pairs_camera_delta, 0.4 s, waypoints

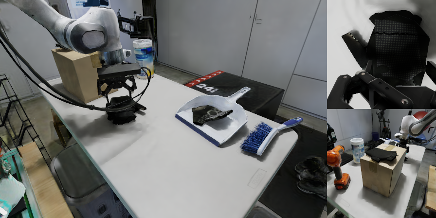R -183 -33 753, 3 85 53, -94 20 -26, 88. Camera 434, -3 -84 -54

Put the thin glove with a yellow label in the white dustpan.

position x=-2 y=+14 z=+9 rotation rx=+0.2 ry=-0.1 rz=+0.5 grip=-1
